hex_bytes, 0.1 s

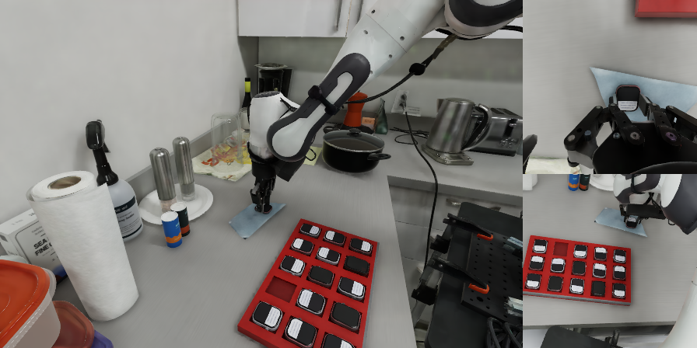R 13 464 649, 0 100 0, -45 0 -90, 40. Camera 483, 1 48 88, 100 -2 0

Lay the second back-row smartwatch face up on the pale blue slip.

800800800800800800FF9
